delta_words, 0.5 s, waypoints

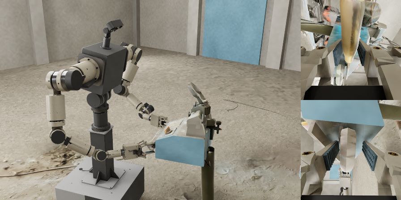R 13 883 1598, 91 7 41, -3 99 -10, 44. L 134 870 1889, 64 -9 -76, 7 -98 17, 26. Camera 1634, 0 34 94, 100 0 0

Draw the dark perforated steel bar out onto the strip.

R left 2 down 5 near 9 close 2 L right 0 tipaway 0 close 26
